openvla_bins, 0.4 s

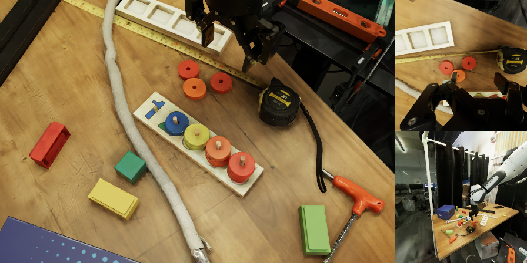R 44 -114 573, 0 44 90, 79 56 -27, 66. Camera 546, 0 -45 -89

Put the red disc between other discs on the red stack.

128 136 144 128 128 127 208
